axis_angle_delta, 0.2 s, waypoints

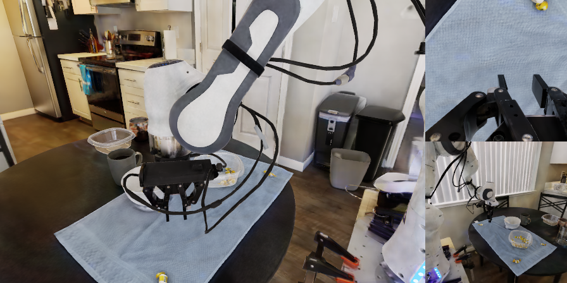R 484 227 94, 1 1 -100, 71 71 2, 34. Camera 130 571 502, 53 -74 -41, -82 -58 -1

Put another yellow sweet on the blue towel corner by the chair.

position: 0.5 -3.9 1.6; rotation: -0.17 0.29 0.94 3.3; gripper: 3.3
